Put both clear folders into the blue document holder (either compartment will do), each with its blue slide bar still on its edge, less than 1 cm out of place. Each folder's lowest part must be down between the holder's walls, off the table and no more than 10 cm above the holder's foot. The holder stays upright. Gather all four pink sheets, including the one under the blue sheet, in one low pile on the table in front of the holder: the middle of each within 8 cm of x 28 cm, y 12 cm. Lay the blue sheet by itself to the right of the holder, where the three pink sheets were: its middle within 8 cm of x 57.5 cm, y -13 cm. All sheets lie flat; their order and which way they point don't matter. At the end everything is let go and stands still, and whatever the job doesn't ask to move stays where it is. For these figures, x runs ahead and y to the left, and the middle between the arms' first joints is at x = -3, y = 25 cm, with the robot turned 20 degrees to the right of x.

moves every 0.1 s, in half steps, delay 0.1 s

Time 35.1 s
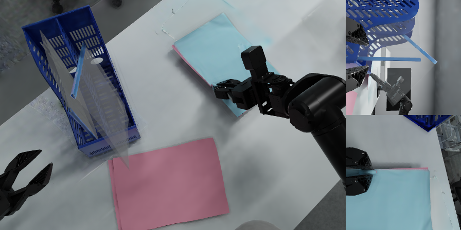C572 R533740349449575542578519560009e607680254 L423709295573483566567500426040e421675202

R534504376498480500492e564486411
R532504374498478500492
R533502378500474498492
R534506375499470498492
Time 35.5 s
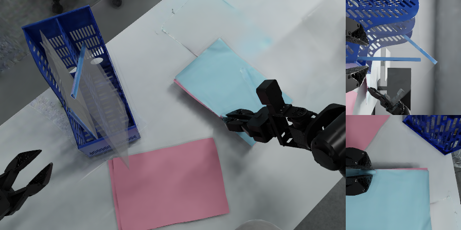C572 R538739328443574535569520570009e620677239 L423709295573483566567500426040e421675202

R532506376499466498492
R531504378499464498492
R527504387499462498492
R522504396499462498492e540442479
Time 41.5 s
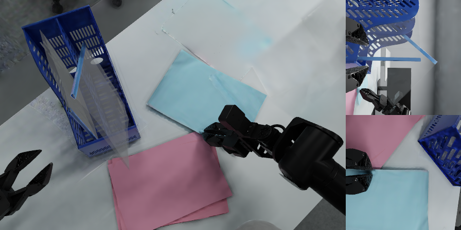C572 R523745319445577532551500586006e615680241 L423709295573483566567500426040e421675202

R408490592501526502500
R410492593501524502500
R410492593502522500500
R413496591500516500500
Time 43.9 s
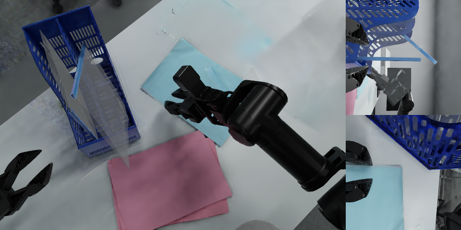C572 R498742344450576540563500578026e588683263 L423709295573483566567500426040e421675202

R514512479
R506504493
hold
hold
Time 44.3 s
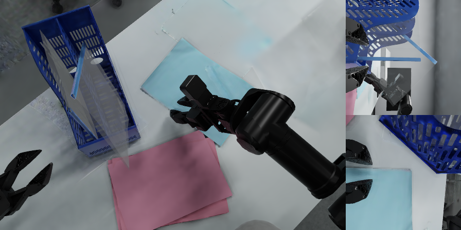C572 R502745339449577538561501579029e593684259 L423709295573483566567500426040e421675202

hold
R500508500502504500500
R499516498502506500500
R500524494
R501522496498504500500
R500518498
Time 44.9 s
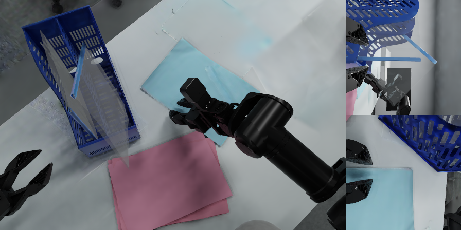C572 R502748339450576541563500578029e593684258 L423709295573483566567500426040e421675202

R499514498
R502510499500500498471
R501506496500500500471
R500504498500500500481
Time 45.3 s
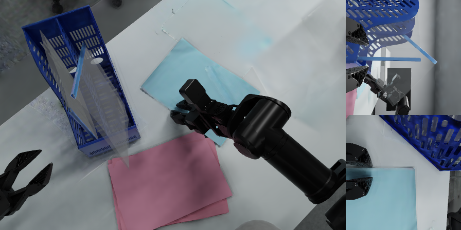C572 R502750339450577541564500577014e592685257 L423709295573483566567500426040e421675202

R500502498500500500492
R500502500500500500492
R500502500500500500492
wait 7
R488490515500502500504
R476478531500504500500
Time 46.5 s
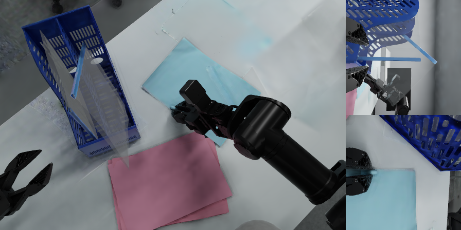C572 R502750339450577541564501577009e590685258 L423709295573483566567500426040e421675202

R448470567502512500500
R429476593502518500500
R418482601502516500500
R419486605502516500500
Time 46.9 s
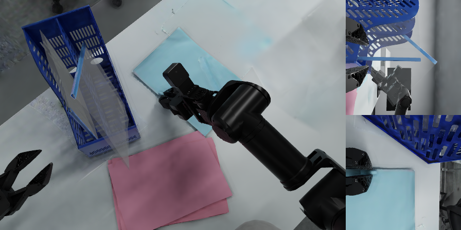C572 R493748349454577544569500572009e579684264 L423709295573483566567500426040e421675202

R426496595500512500500
R431504586500508500500
R457508563e432428557
R472508538e456438544
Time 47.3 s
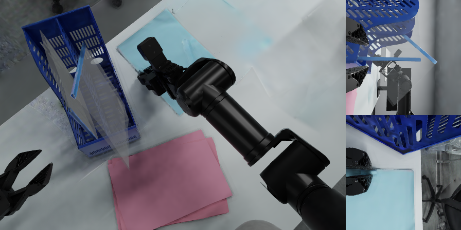C572 R476748369457576548576501565009e556671277 L423709295573483566567500426040e421675202

R496504524
R500498508
R498496501
R498496501
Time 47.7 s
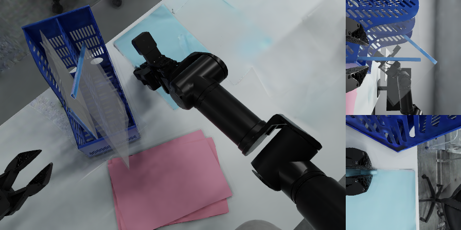C572 R475750373458577549576500565009e551665282 L423709295573483566567500426040e421675202

R498494501
R498494501
R500496502
hold
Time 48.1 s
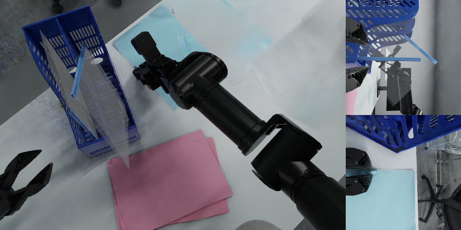C572 R474749373458577549576500565009e551665282 L423709295573483566567500426040e421675202

hold
R500498502500500500514
R500500502500500500514
R500500500500500500511
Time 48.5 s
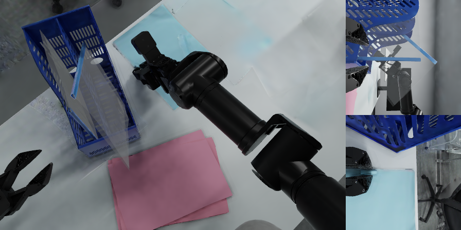C572 R474749373458577549576500565011e551665282 L423709295573483566567500426040e421675202

hold
hold
R500504498
R500504498
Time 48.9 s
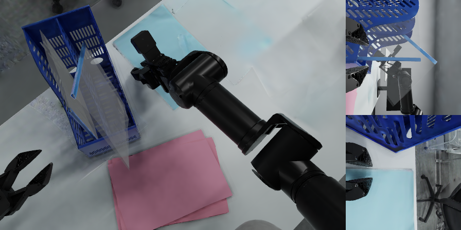C572 R474749374458577549576500565022e551665282 L423709295573483566567500426040e421675202

hold
R501476496
R506452493
R524420496
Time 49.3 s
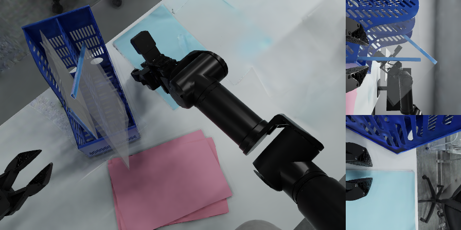C572 R475748372459577548576500565022e552665282 L423709295573483566567500426040e421675202

R537404491
R550398492e572512508
R552402491e568504509
R549426496
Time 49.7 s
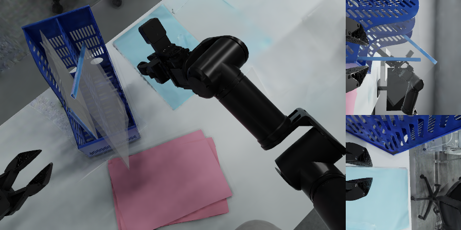C572 R483728369458577548576500565022e565669282 L423709295573483566567500426040e421675202

R532444496
R517474498
R507492504
hold
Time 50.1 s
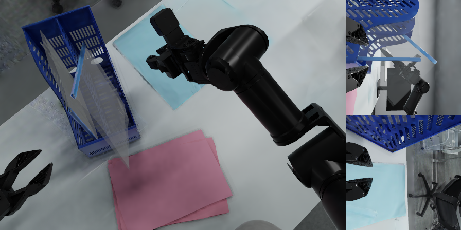C572 R488718368458577549576500565022e570669283 L423709295573483566567500426040e421675202

hold
hold
hold
hold
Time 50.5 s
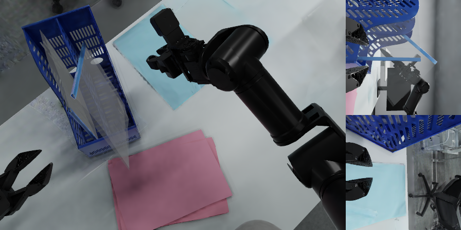C572 R488719368458577549576500565022e570669283 L423709295573483566567500426040e421675202

hold
hold
hold
hold
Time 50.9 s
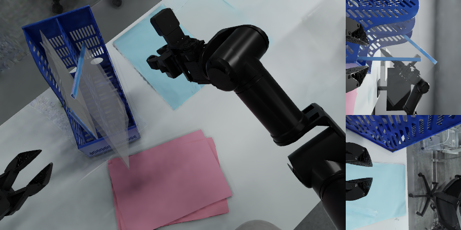C572 R488719368458577549576500565022e570669283 L423709295573483566567500426040e421675202

hold
hold
hold
hold
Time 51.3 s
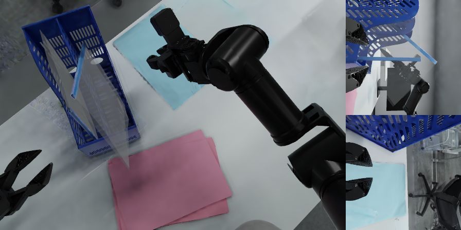C572 R488719368458577549576500565022e570669283 L423709295573483566567500426040e421675202

done
